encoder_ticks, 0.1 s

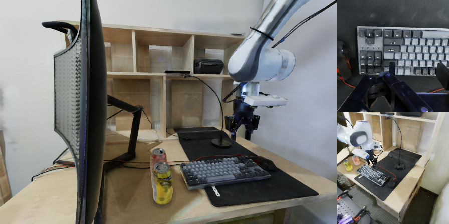R joints 2 -4 1 -146 1 142 -1, 449 20 175, -1 0 -100, -2 100 0, 63. Camera 13 388 367, 97 -15 -16, -15 -99 0
2070,2006,2054,392,2058,3663,2035,63

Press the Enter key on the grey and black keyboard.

2073,1967,2059,376,2058,3644,2061,88
